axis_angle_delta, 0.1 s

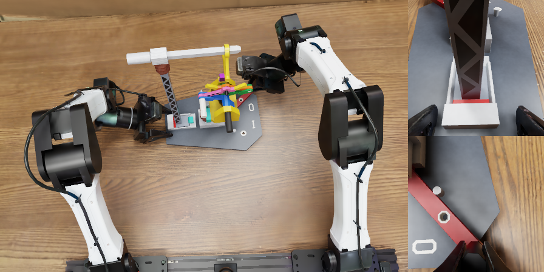R 470 -91 38, 0 54 -84, 100 0 0, 15. L 380 148 21, 2 -89 -45, -100 -2 1, 66. Camera 34 27 900, 33 2 -94, -4 -100 -4

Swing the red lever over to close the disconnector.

right gripper: 0.0
left position: 0.3 0.0 0.2; rotation: -0.83 -0.33 0.45 0.3; gripper: 6.6
